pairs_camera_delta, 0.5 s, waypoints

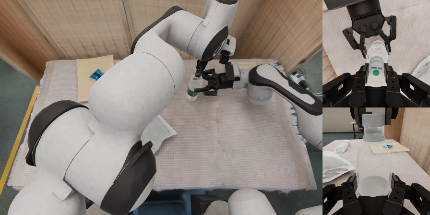R 171 -113 848, -96 8 26, 3 -92 39, 56. L 161 -157 749, 0 37 93, -28 89 -36, 28. Camera 873, -2 -39 -92

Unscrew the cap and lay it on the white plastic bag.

R: position x=+0 y=+2 z=+0 rotation rx=+0.0 ry=-0.1 rz=-0.2 grip=-40 | L: position x=-2 y=+17 z=-37 rotation rx=-1.2 ry=-1.1 rz=-3.7 grip=-28
